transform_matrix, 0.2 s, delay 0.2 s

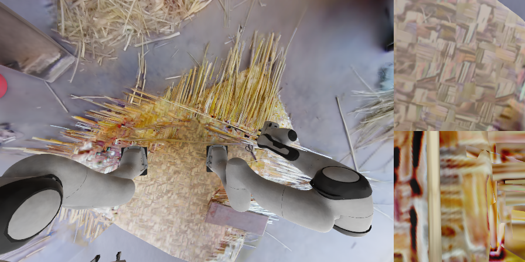R 244 -676 58, 3 0 -100, 94 -34 2, 35. L -324 311 347, 2 0 -100, -1 100 0, 78. Camera 267 -28 908, -1 -14 -99, 0 -99 14
right matrix: 0.344 0.939 0.026 0.244 0.939 -0.344 0.000 -0.676 0.009 0.025 -1.000 0.058; gripper: 0.035
left matrix: -1.000 -0.013 0.016 -0.324 -0.013 1.000 -0.002 0.311 -0.016 -0.002 -1.000 0.347; gripper: 0.078

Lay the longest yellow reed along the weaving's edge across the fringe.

right matrix: 0.330 0.944 0.000 0.231 0.944 -0.330 -0.003 -0.667 -0.003 0.001 -1.000 0.147; gripper: 0.040
